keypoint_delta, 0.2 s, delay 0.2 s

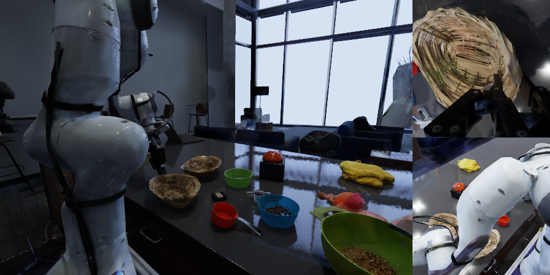R -185 303 758, 35 81 -47, -48 58 65, 29. Camera 370, 0 21 98, 100 2 0

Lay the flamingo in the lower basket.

R507467506497504506499498499
